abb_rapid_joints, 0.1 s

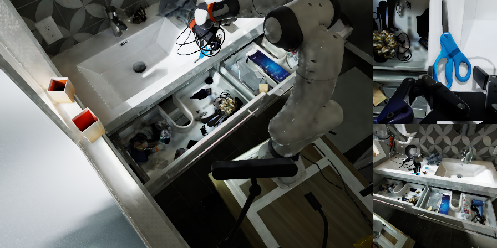R joints -9 23 7 -110 4 130 73, 608 -9 7, -5 9 -99, 98 22 -3, 69. Camera -138 545 972, 39 -23 -89, -50 -87 1
MoveAbsJ [-9.5,23.2,7.3,-110.3,3.7,129.9,73.0], vmax, fine, tool0;
g_MoveTo 69.1;

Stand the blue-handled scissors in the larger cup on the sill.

MoveAbsJ [-8.8,22.9,6.7,-111.0,3.2,130.2,73.4], vmax, fine, tool0;
g_MoveTo 29.0;
